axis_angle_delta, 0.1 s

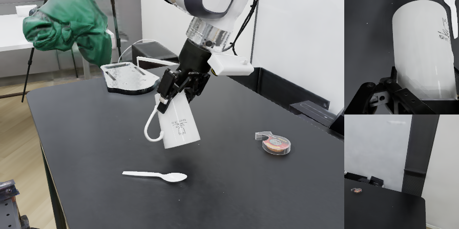R 540 288 113, -36 18 -92, -90 -34 28, 73. Camera 187 -351 480, 43 78 -46, 88 -48 0

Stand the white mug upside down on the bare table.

position: -1.5 4.5 0.9; rotation: 0.96 0.00 0.28 14.5; gripper: 3.2
